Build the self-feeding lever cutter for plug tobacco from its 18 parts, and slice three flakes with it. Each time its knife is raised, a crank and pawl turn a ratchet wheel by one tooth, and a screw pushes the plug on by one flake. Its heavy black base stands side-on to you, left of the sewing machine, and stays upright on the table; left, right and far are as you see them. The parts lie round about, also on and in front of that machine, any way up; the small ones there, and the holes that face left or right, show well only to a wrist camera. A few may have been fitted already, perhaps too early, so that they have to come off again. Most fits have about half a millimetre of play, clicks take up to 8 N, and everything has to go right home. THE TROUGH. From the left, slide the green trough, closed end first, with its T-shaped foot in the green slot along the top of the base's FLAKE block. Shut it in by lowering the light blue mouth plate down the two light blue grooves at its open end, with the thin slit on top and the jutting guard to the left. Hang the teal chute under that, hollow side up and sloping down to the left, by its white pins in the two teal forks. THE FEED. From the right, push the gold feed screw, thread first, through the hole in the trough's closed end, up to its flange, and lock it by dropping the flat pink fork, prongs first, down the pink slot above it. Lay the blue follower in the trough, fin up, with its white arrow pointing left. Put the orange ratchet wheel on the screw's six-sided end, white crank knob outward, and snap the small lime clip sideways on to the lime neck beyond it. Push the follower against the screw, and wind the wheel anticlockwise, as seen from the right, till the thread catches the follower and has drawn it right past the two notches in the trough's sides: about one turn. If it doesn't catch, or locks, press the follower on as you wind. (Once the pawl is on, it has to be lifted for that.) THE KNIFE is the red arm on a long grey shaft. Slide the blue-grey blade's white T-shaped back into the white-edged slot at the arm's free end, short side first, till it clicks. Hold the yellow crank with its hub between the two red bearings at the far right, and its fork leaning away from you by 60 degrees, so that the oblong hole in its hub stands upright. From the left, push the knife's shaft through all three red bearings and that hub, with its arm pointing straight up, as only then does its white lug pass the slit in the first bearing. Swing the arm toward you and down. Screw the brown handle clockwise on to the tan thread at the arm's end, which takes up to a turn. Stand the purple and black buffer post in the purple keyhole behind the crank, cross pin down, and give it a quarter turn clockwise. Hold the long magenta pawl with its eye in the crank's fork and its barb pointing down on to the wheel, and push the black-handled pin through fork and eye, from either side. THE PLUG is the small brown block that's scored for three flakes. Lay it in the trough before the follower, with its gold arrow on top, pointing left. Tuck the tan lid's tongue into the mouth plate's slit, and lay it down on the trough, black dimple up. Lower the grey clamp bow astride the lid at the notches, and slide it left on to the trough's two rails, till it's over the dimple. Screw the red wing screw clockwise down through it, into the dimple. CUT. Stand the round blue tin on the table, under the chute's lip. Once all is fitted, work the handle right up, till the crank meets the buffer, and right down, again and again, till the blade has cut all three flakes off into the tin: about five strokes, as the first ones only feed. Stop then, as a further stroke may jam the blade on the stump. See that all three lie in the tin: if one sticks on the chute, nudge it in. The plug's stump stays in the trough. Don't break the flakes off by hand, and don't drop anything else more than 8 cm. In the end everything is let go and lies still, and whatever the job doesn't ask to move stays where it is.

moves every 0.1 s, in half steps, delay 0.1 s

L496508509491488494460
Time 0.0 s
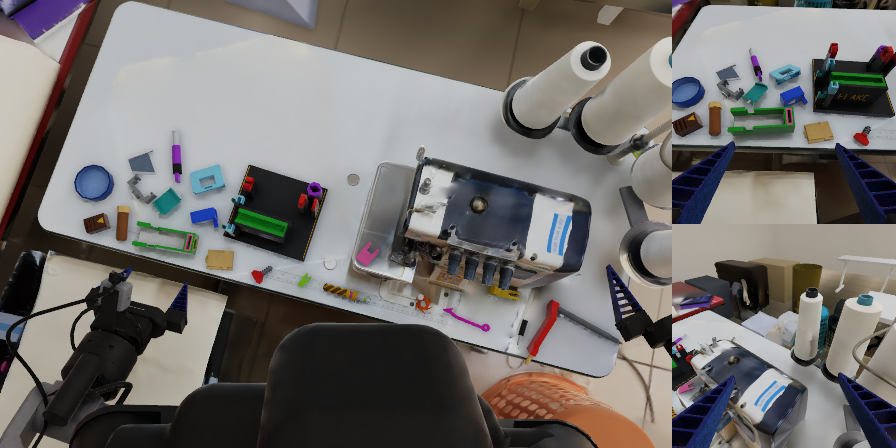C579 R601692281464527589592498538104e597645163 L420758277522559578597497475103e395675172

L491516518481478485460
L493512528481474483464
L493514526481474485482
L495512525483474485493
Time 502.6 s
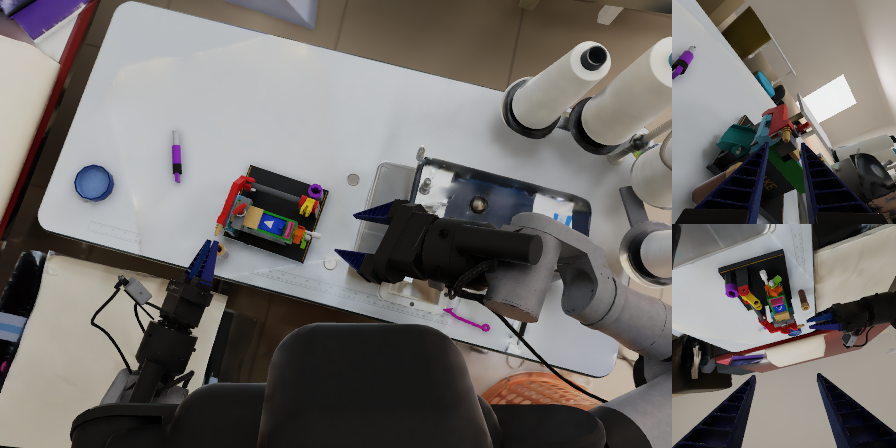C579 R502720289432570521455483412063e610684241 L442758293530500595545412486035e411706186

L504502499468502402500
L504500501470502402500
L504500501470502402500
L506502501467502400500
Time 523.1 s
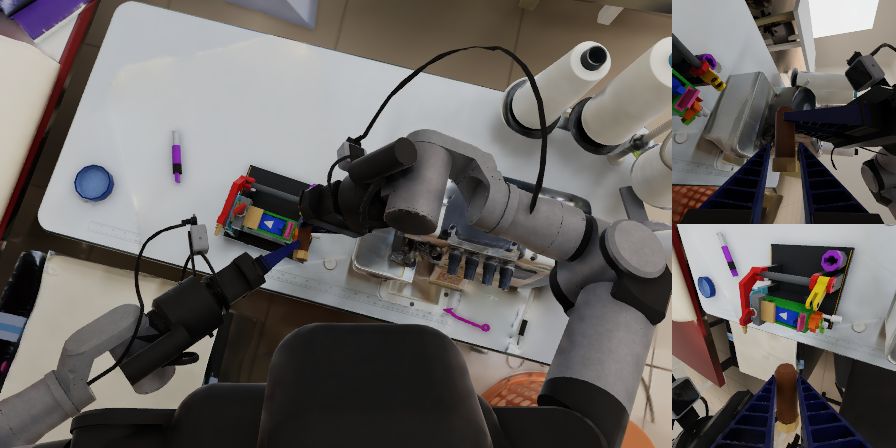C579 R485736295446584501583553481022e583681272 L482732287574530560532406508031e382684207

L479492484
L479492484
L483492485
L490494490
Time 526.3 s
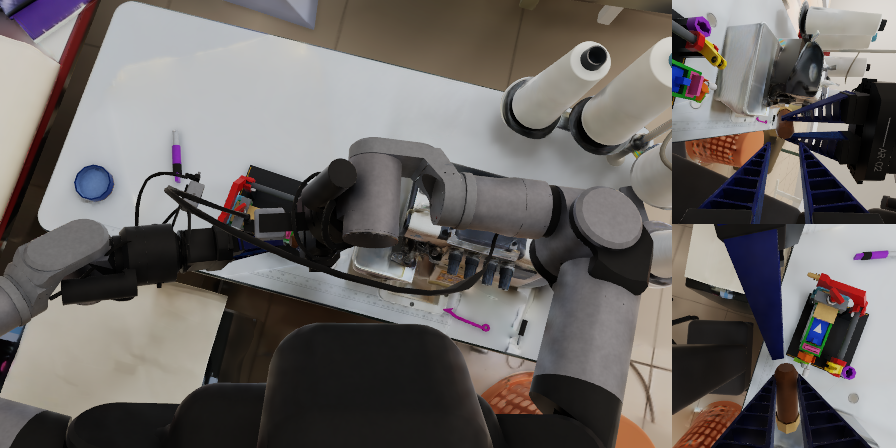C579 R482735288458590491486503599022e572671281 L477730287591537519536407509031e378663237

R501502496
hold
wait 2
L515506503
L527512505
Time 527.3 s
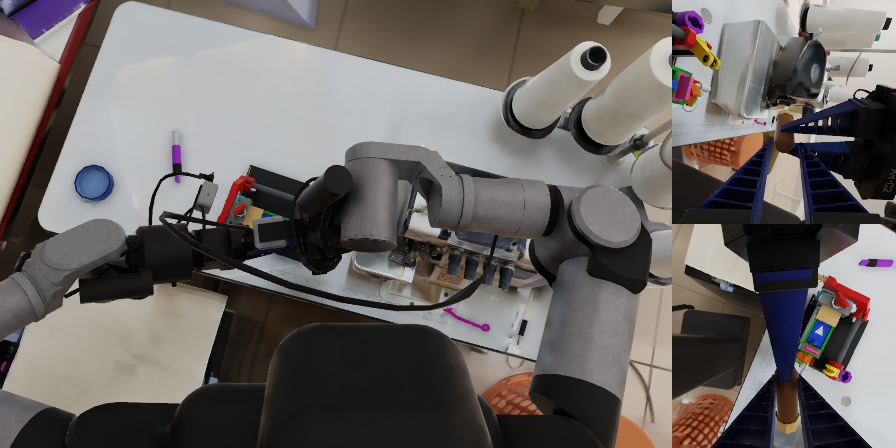C579 R482735288459591492483502599022e572671281 L483733288591537519536407509031e380667240

L509504506
L507504505
L507504505
L509504504
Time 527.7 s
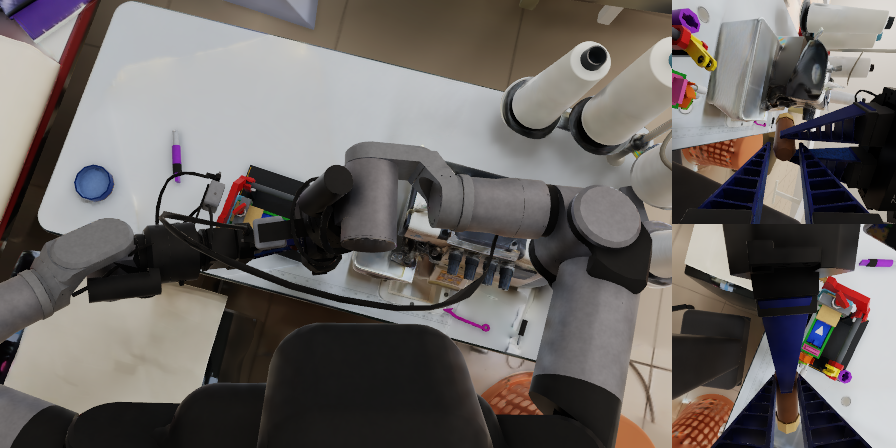C579 R482735288459591492483502599022e572671281 L484734288591537519536407509031e381669241

L509502504
L509502504
L505502505
L503500504502500500469
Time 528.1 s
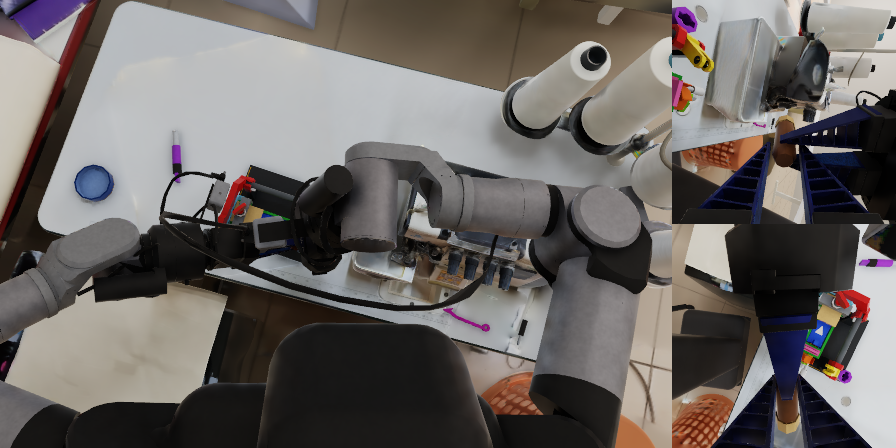C579 R482735288459591492483502599022e572671281 L486734289591537519536407509031e381670241

L500500502502498500469
L500498502502498500479
L500498502500500500479
L500498502500500500479
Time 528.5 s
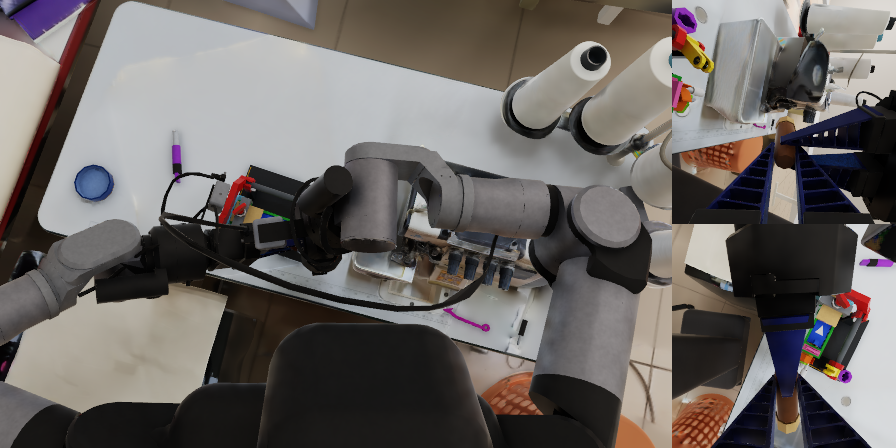C579 R482735288459591492483502599022e572671281 L486735289591537520536407509022e381670241

hold
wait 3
R500500500500500500514
R500500500500500500510
R500500500498500500508
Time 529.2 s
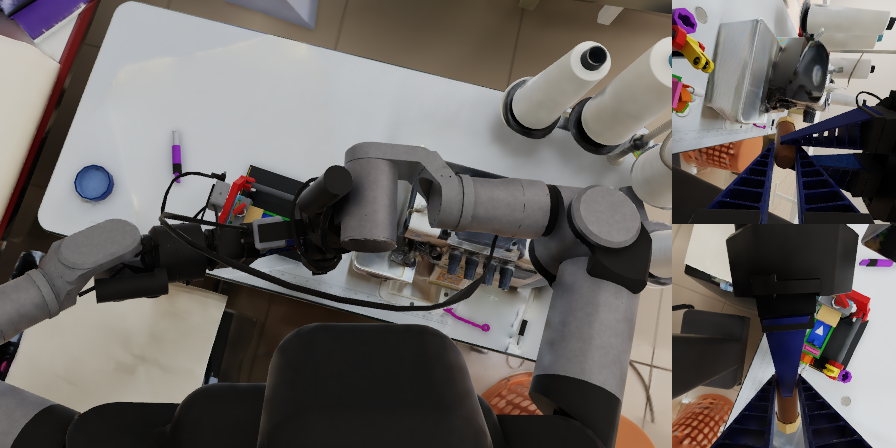C579 R482735288459591492483501599031e572671281 L486734289591537520536407509022e381670241

hold
hold
hold
R504488501
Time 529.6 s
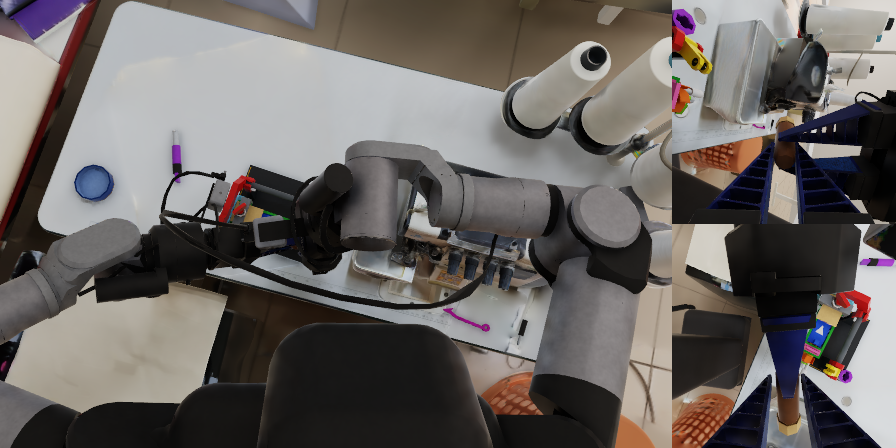C579 R482735288459591491483502599031e572671281 L486734289591537520536407509022e381670241

R509476502
R511472504
R511474504
R511474504
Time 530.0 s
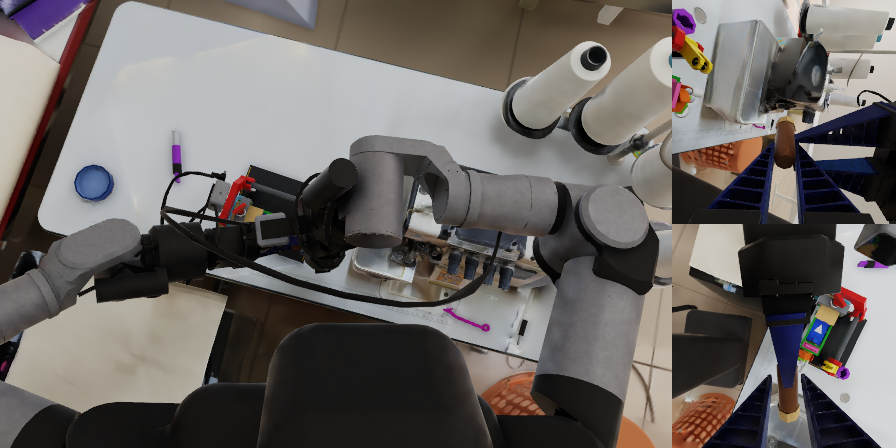C579 R484730288459591491483503599031e573668281 L486734289591537520536407509022e381670241

R511472504
R513472504
R513476504
R518490501505498503500 L496502501495498497490
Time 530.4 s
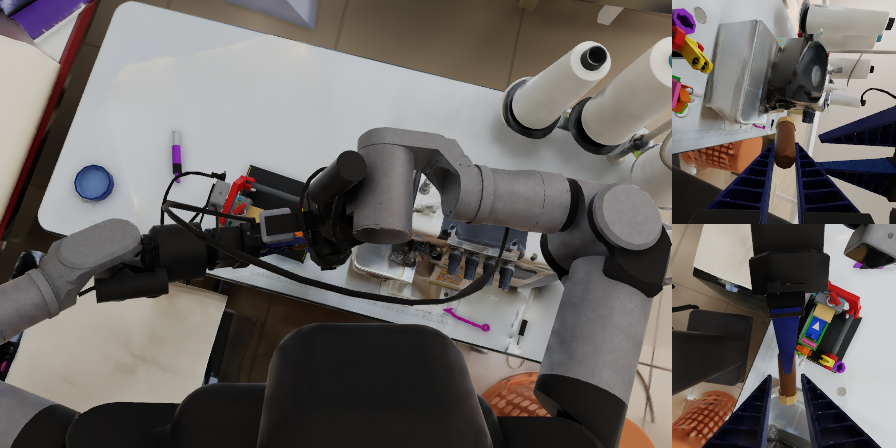C579 R486725288459591491484503599031e576666280 L486734289591537520536407509022e381670241

R524502498507496505500 L494502499491496494490
R528510495505496507500 L494502499490496492490
R528508495505496507500 L494502499490496492490
R529508495505496505500 L494502499488494492490
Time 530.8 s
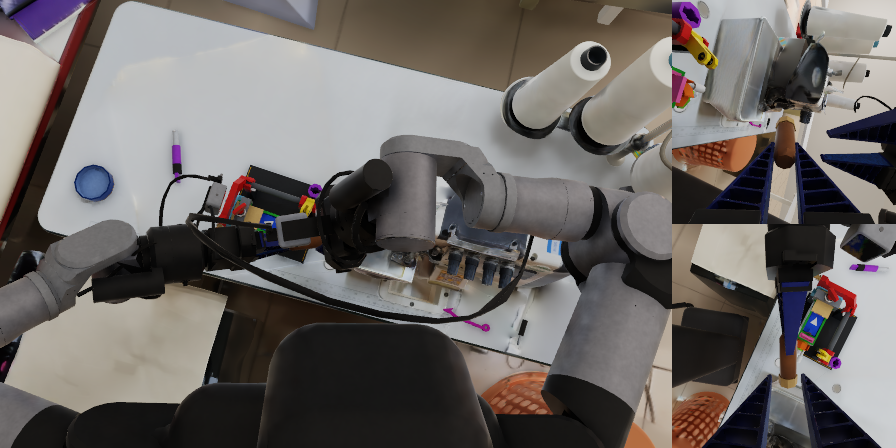C579 R491726288455589494481497598031e583667278 L484735289592534520531406516022e381672240

R524508496505496505500 L494500499491496494490
R524508498505496507500 L495500497491496494490
R528508497505496507500 L494500499488494492490
R529510495505498505500 L493502497488494492490
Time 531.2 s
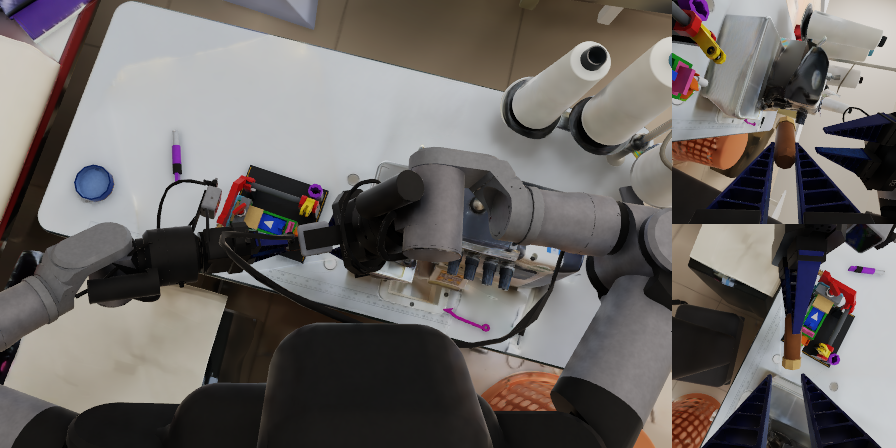C579 R496727287451587496478492597031e591668273 L483735288593531521526407524022e381673239

R528510495505496505500 L494502499490494492490
R528508495507496507500 L494500499488496492490
R526508497505498505500 L494500499490496492490
R525508493505496505500 L494500499490496492490
